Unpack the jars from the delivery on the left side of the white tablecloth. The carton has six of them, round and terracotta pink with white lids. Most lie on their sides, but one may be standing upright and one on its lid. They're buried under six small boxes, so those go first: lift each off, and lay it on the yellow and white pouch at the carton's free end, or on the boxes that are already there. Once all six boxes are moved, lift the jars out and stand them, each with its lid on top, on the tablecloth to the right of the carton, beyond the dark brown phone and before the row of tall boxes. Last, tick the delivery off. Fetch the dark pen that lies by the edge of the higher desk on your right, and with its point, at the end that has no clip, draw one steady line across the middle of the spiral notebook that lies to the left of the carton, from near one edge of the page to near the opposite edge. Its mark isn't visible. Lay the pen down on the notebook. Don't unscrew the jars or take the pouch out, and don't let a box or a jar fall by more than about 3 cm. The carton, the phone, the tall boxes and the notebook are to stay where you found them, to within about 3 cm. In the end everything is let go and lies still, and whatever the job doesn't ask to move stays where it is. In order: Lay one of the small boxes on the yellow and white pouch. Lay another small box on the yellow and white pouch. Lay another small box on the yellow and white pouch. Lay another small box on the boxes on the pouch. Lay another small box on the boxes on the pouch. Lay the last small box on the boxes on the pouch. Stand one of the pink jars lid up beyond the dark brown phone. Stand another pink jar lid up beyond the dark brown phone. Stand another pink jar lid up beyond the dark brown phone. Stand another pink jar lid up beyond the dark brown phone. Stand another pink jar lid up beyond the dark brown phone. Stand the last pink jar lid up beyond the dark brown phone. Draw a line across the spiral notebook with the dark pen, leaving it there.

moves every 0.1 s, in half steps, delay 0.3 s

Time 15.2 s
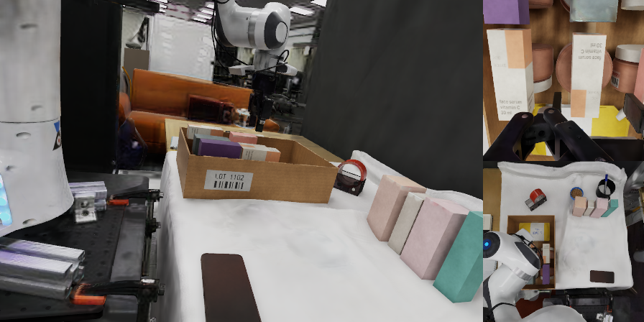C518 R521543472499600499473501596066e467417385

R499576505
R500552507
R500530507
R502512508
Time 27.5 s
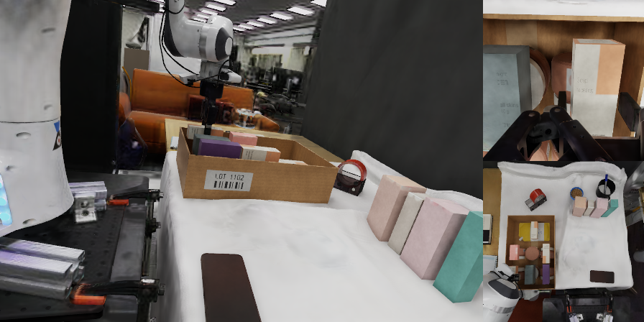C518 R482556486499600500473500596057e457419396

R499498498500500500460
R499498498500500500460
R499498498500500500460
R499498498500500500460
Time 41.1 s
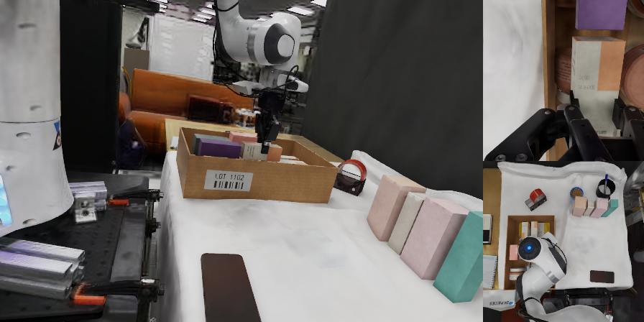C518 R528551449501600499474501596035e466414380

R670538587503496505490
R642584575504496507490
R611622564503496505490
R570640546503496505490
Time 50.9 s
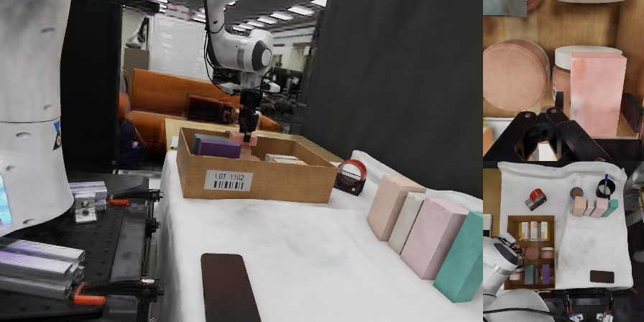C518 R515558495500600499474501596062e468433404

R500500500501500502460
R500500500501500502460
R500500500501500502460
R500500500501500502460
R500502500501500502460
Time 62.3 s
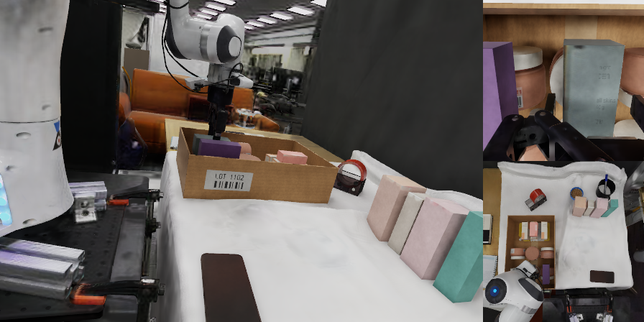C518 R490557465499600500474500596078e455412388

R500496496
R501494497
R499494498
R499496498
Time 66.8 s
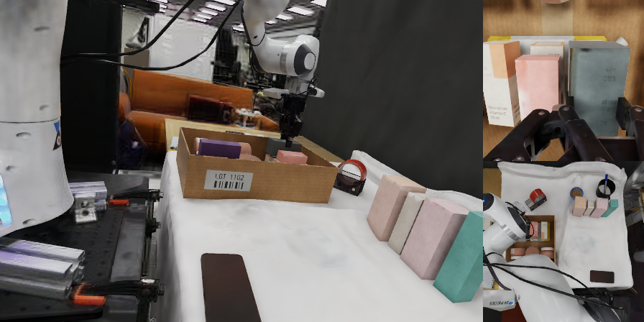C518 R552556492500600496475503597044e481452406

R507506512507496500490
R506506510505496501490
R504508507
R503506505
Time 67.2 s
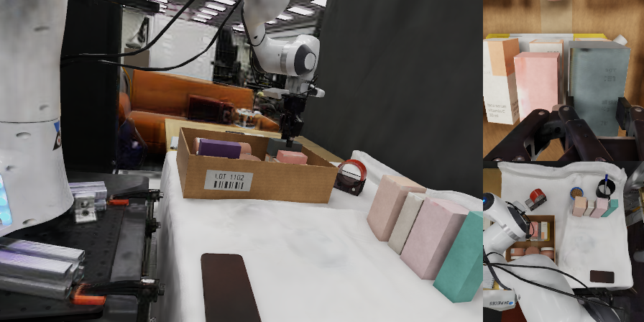C518 R553555493500600497475503597044e481452406

R503504505
hold
hold
hold
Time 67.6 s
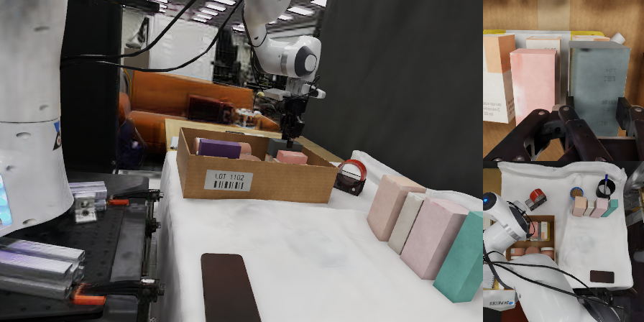C518 R553556494500600499473501596044e481452406

hold
hold
hold
hold
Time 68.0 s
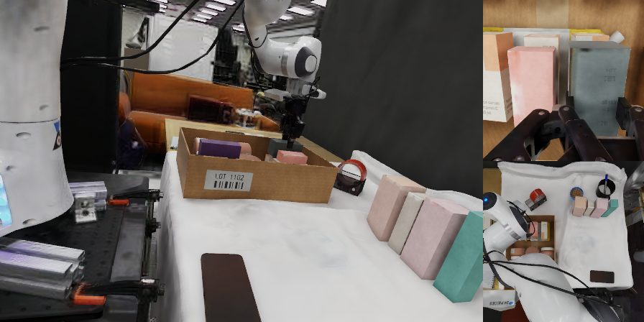C518 R554556494500600500473500596044e481453406

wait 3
R498500497500500500519
R498500497500500500519
R498500497500500500519
R498500497500500500512
hold
hold
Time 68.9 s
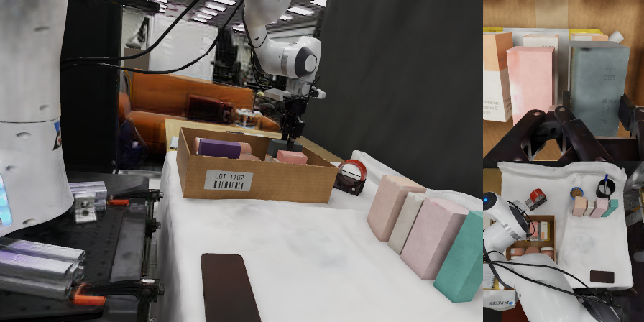C518 R554556494500600500473500596054e481453406

hold
hold
hold
hold
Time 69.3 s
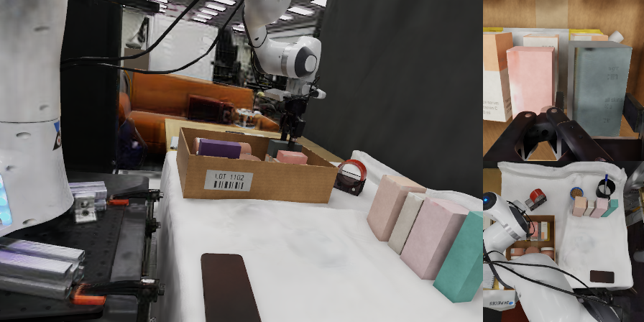C518 R554556494500600500473500596062e481453406

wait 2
R493472492
R487446487
R461428458
R434420434
R401434403
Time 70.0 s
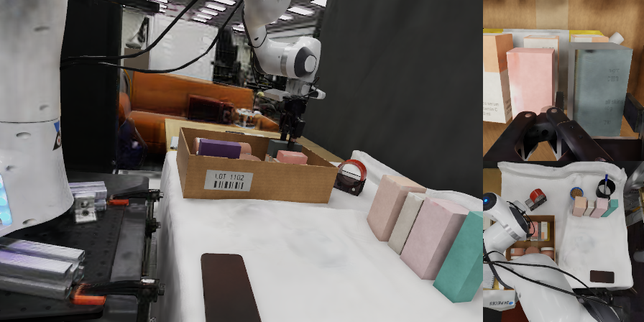C518 R553556494500600500473500596062e481453406

R377450383
R359464368
R349474360
R345478356
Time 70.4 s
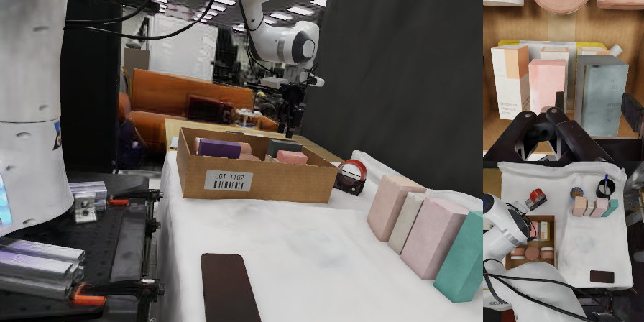C518 R549547489501600500472500596062e477440401

R349474360
R356466367
R362462373
R368460379
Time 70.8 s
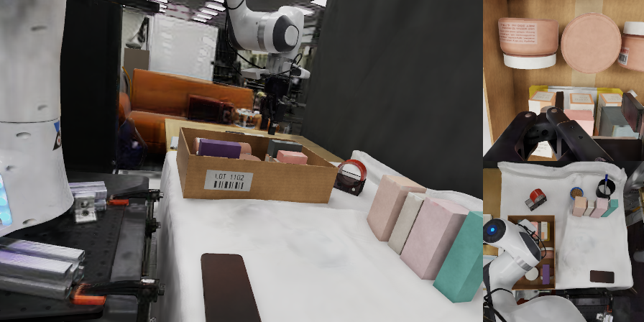C518 R528543470499600499472501596062e466419389

R374460385
R405478413
R434498442
R467502473
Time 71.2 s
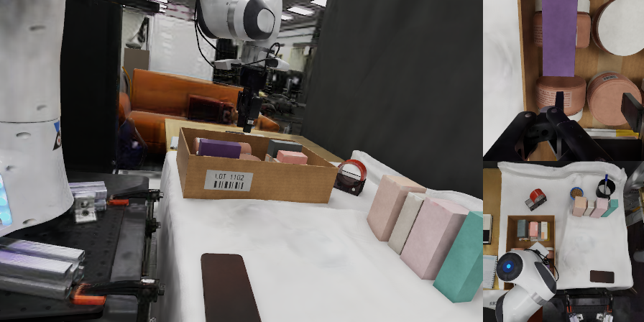C518 R511541454498600499472501596062e453407378

R488500496
R502494511
R507488519
R508484521
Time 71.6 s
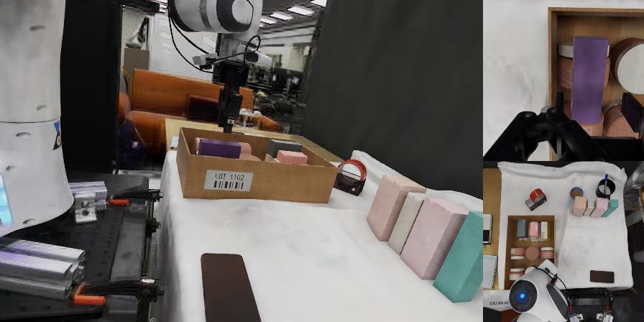C518 R497541440499600498473501596062e442401369

R508484521
R507486519
R507490515
R505494509
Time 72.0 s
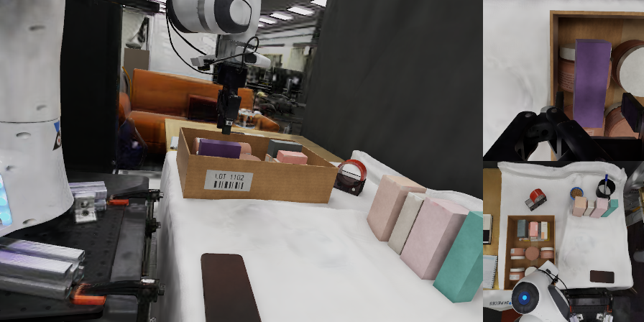C518 R497542440499600499473501596062e442401369

R502498503
hold
hold
hold
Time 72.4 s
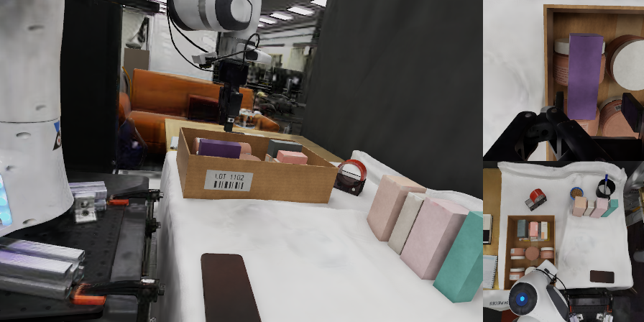C518 R498540442500600501473500596062e442401369

hold
hold
hold
hold
hold
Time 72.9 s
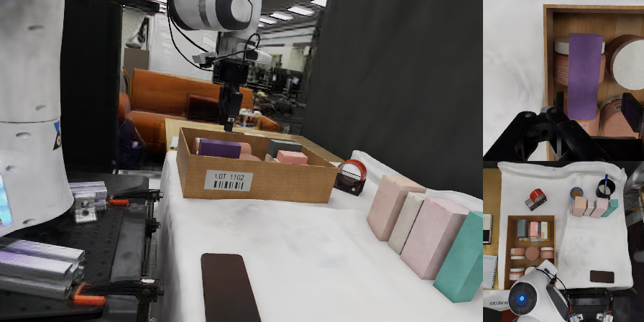C518 R498540442500600500473500596062e442401369

hold
R501520502500500500494
R502538503500500500494
R499556503500500500495
R502568503
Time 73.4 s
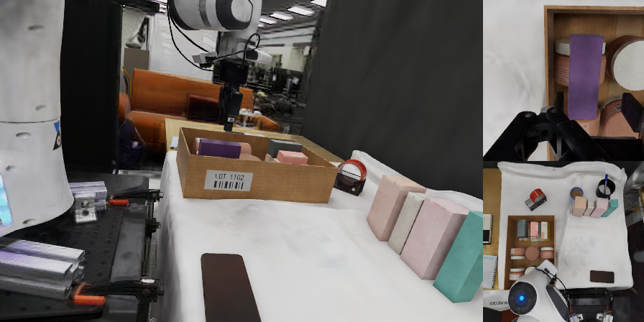C518 R498540442500600500473500596062e442401369

R503570501
R503570498
R505550497
R509530495
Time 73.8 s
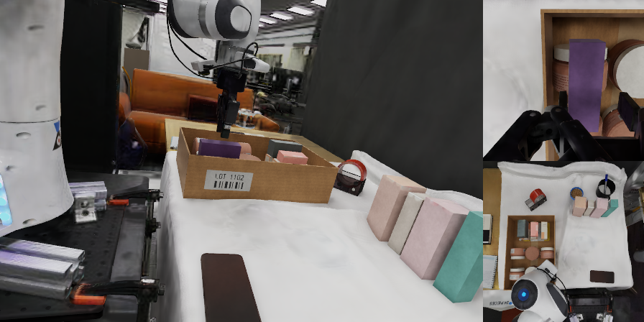C518 R497545442498600499474500597056e445402371

R510514497
R510504497
R511502498501498495500
R511502498501498495500
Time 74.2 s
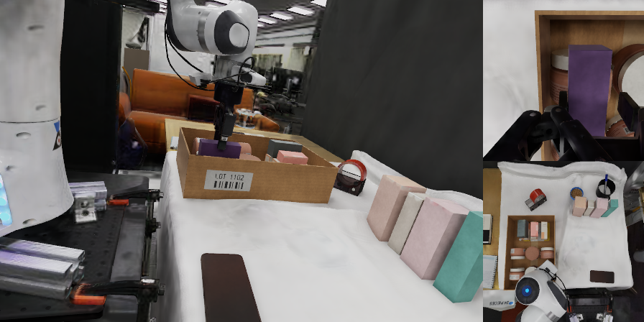C518 R496553442497600499474500597056e450405375

R507504496
R502504496
R498504497
R496504498
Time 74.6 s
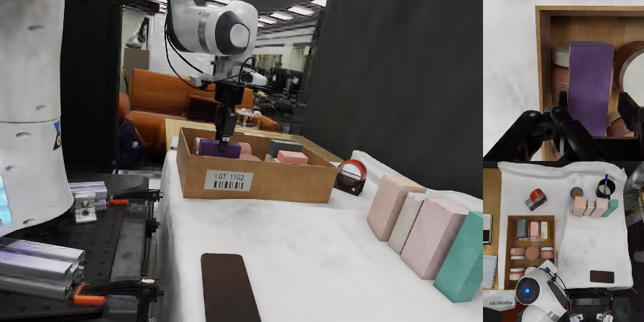C518 R497553442499600499474500596056e450405375

R496502500
hold
hold
hold
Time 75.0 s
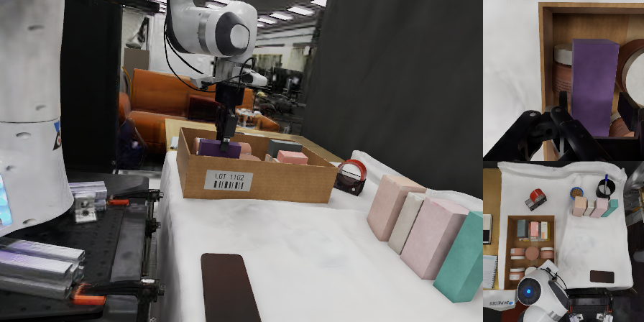C518 R497553441500600500473500596056e450405375

hold
hold
R502500499500500500460
R500500500500500500460
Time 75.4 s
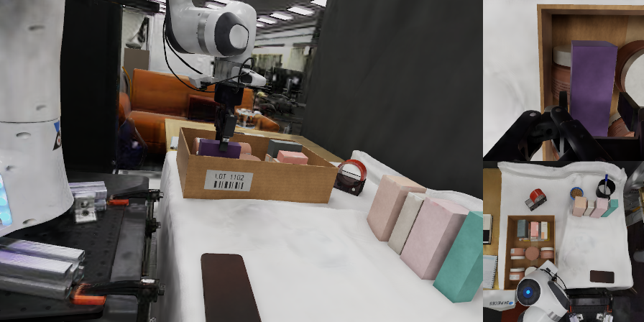C518 R497553441500600500473500596056e450405375

R500500500500500500460
R500500500500500500460
R500500500500500500465
R500500500500500500468
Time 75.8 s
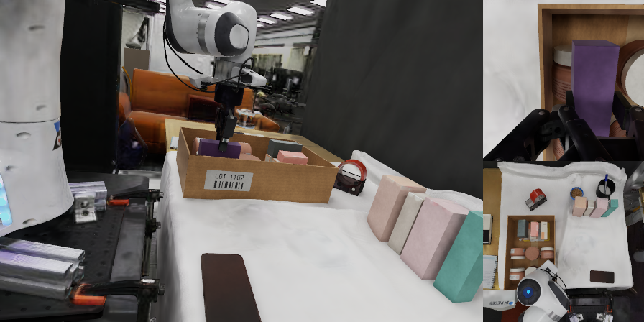C518 R497553441500600500473500596040e450405375

R500500500500500500468
R500500500500500500468
hold
hold
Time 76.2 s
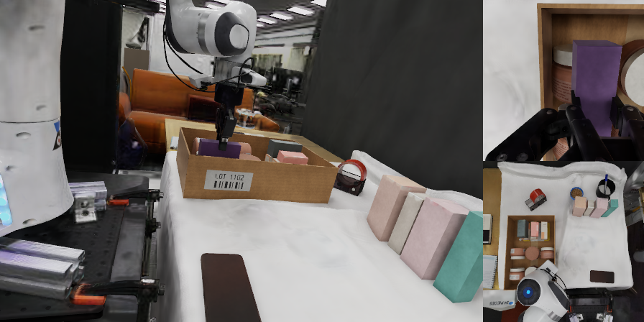C518 R497553441500600500473500596033e450405375

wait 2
R502480496
R506460494
R545456508
R582454520
R620462535
R643476547
R654492557499496505490
R657506562499496505490
R659512565497496507490
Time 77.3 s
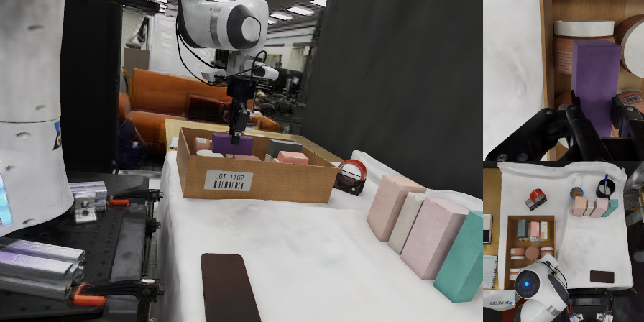C518 R505548443502600500475500597033e451405375

R660514567497496507490
R661512568499494505490
R662508570499494505490
R655512567499494505490
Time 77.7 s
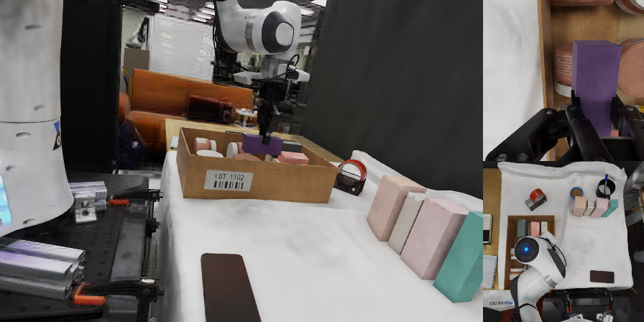C518 R527546450502600501475500597033e461411380

R649516564499496505490
R607540550499496505490
R568562536500494504490
R531568524500494504490
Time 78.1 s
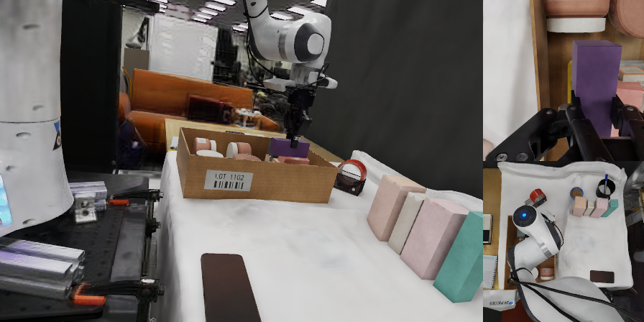C518 R551547459502600500475500597033e474424387

R510562517500494504490
R507534515
R507512515
R504510514
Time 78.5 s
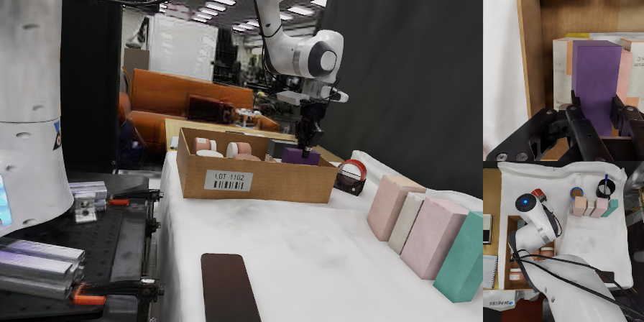C518 R561556463500600499475501597033e482435392

R503510512
R501510513
R500510512
R499508510
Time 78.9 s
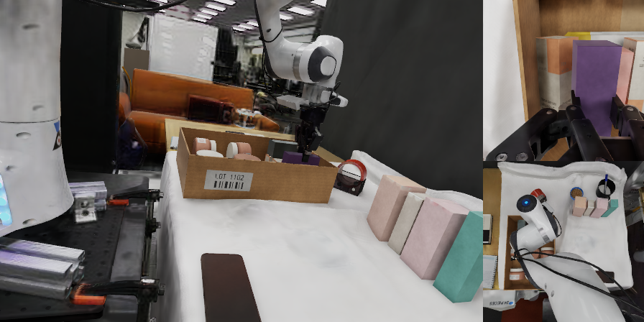C518 R561557463500600499475501597033e483437392

R501500509
R503490505
R502486503
R500486500
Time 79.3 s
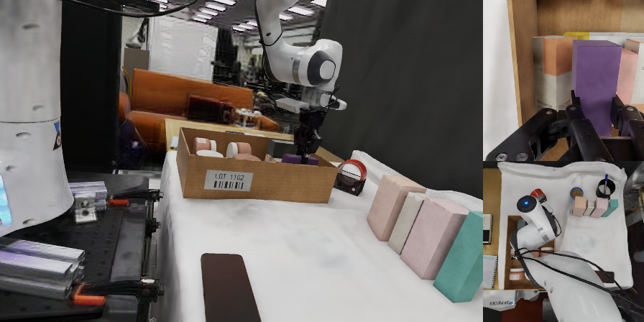C518 R561560464500600499473501596033e484439393

R496490498
R494494494
R493494492
R493494492
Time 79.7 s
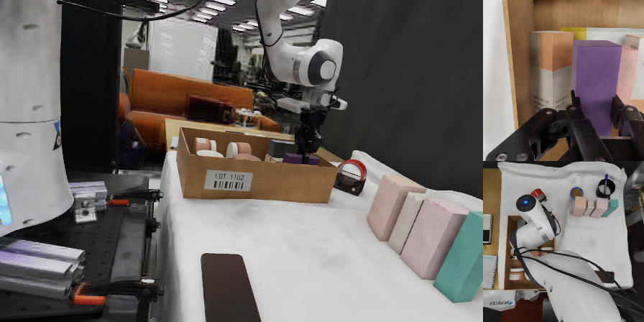C518 R562559466500600500473500596033e484439393

R493494492
R493496492
R493496492
R493498492
R494498494
R495500496
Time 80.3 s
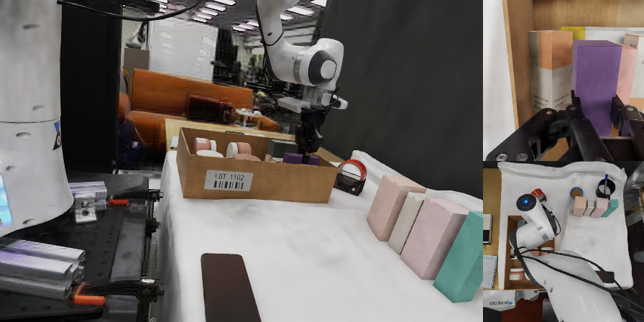C518 R562559466500600501473499596033e484439393

hold
hold
hold
hold
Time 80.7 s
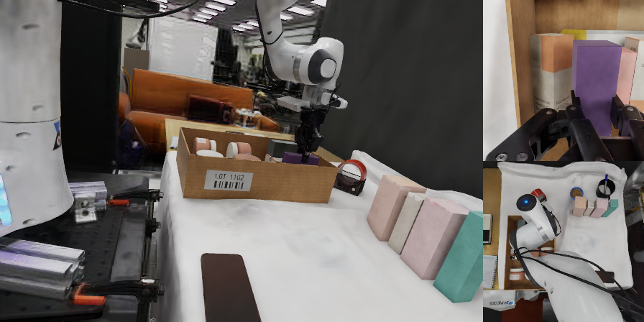C518 R562559465500600500473500596033e484438393

hold
R501480497
R501462495
R499456510497500499490
R494458529495500499490
R493474554492500498490
R494492571488502496490
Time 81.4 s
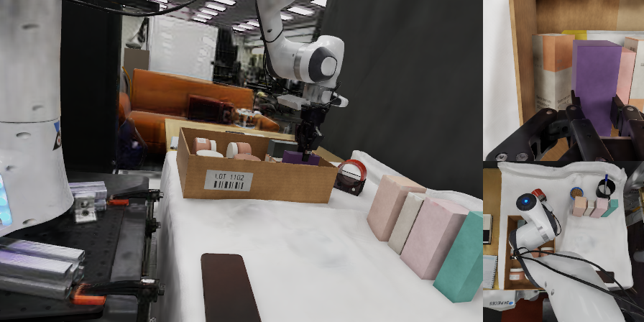C518 R562556465499600500473500596033e483437393

R499506583487504494490
R508520586486504492490
R520536567488504491490
R526546550489504490490
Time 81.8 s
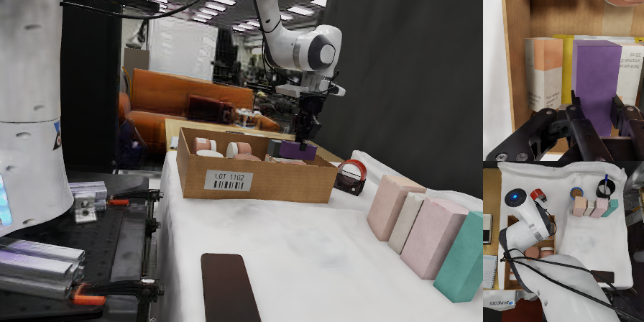C518 R558550470498600498472502596033e481437394

R529552529492504491490
R528552516492504491490
R529540508494504490490
R527526509494504490490
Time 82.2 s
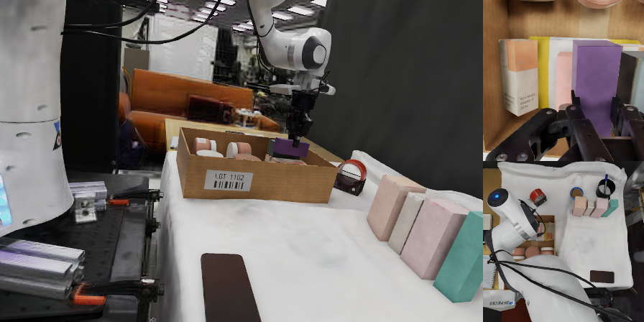C518 R555552479498600494471505596033e481443400

R525516511495504489490
R524512513495504489490
R523514512495504489490
R522514510494504490490
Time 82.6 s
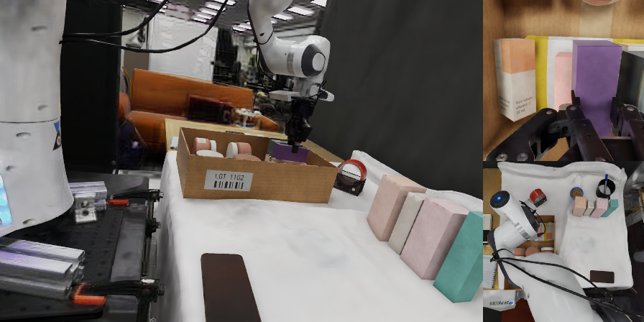C518 R556556479497600493471505596033e482446401

R518514510496504493490
R512512509
R509508504
R506502499
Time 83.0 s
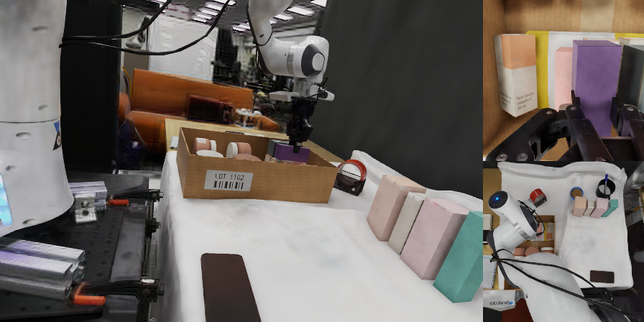C518 R557556480500600492473508596033e481447402

R502502496
R500502496
R497502495
R497502495
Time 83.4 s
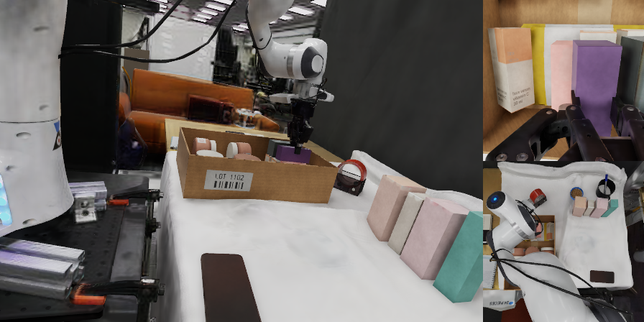C518 R559557481502600492474509596033e482450404

R497502495
R497502495
R497502495
R497502495
R497502495
R497502495500498500514
R498502497500498500513
R498502497500498500513
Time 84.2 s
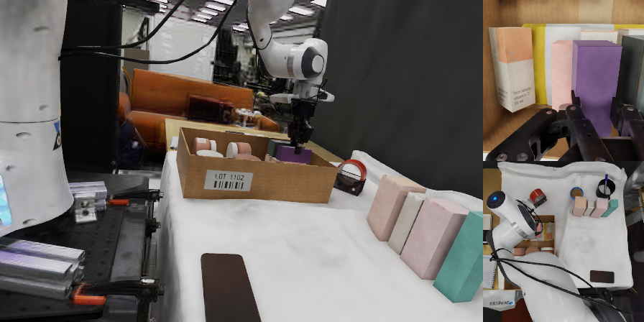C518 R559557481502600491474509596033e482450404

R497500499500498500508
R499494503
R501492506
R500492507
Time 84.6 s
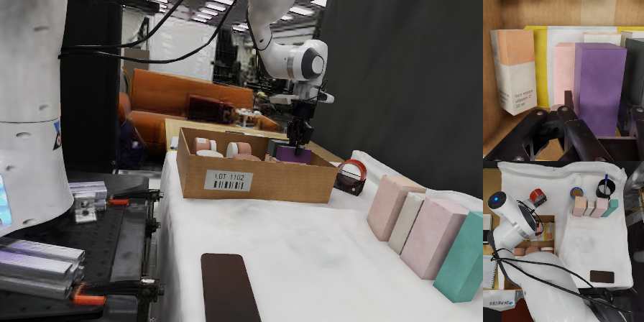C518 R559558480501600491474509596046e482450404

R500492507
R500492507
R500492507
R500494504
R496472500
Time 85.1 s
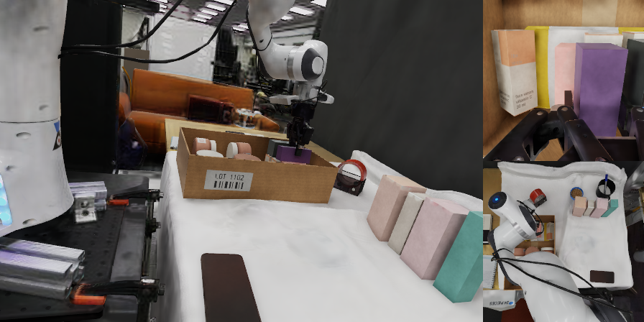C518 R559559480501600491474509596046e482450404

R492450498
R482440490502510499500
R472438477500518500500
R453456458499540503540
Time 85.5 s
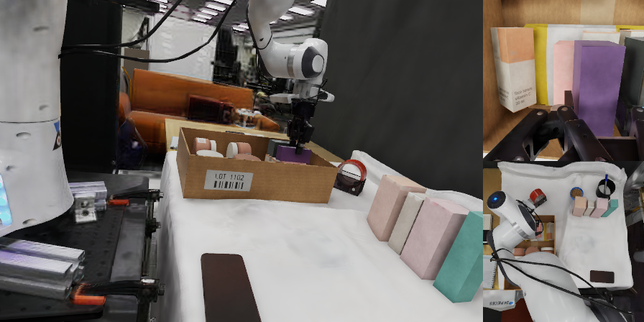C518 R559557481502600491473509596046e482450404

R441474445501560502540
R431488432502576503540
R428494427504584502532
R424494425504588500523
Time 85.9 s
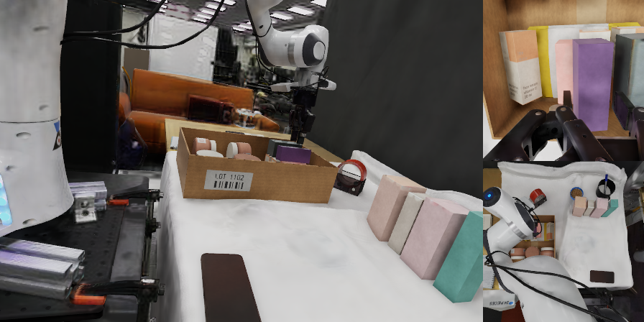C518 R558549481504600493479508597048e480443402

R423492423504590500515
R421490424506590499506
R421488424506592499500
R422486426506592499500
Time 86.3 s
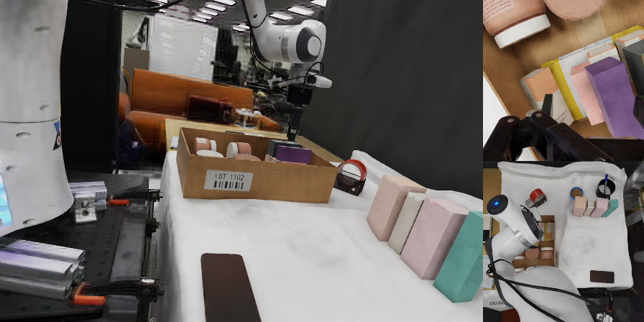C518 R551548473501600493515507599083e475433398

R423486427506592499500
R424486429508592498500
R425486431508592498500
R432494438509584499500
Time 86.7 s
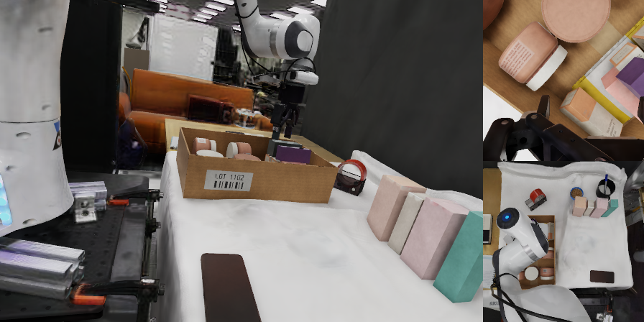C518 R542547464500600495555505583089e468423393

R439502446507578500500
R456524461507564500500
R469544476506552499500
R484536489504536500500
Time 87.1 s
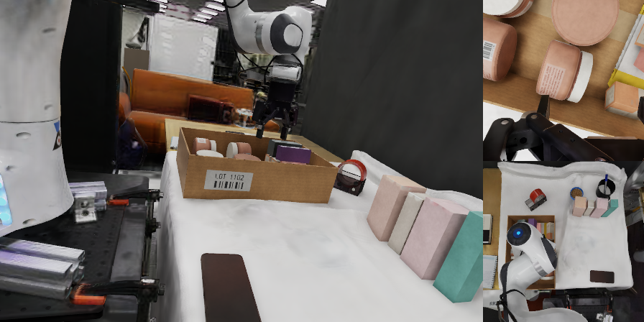C518 R531546453500600497587501550089e461415388

R492524498503524501500
R500510504503516501500
R505506509503512501500
R507504508503510501500
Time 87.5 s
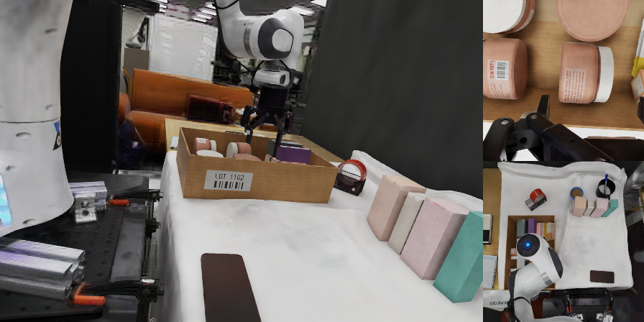C518 R526551449500600499595500530089e458413387

R505504509503510501500
R504506507503508501500
R504506507
R505506504
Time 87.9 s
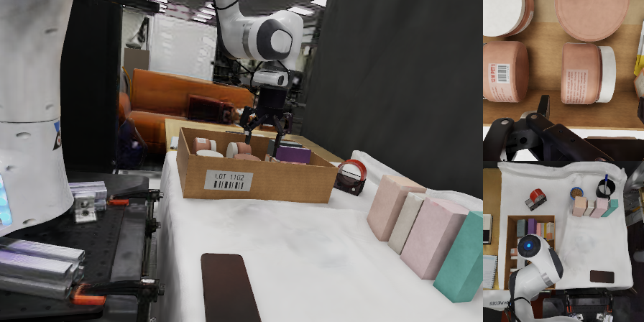C518 R526551449500600499596500527089e458413387

R504504502
R504500502
R504498502
R502498503
